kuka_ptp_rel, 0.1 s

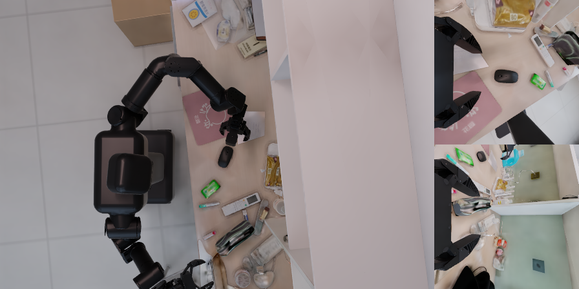R joints 7 -11 -58 -138 -3 55 78, 367 -448 208, 90 36 -24, 37 -93 -3, 94. L joints 64 131 53 -100 43 13 -55, 464 159 90, -6 -41 -91, -96 27 -5, 94. Camera 415 65 2001, -2 3 -100, 100 1 -2

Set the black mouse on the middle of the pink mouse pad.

L: PTP_REL {A1 0.89, A2 2.51, A3 -0.69, A4 0.52, A5 0.96, A6 -1.04, A7 1.05}
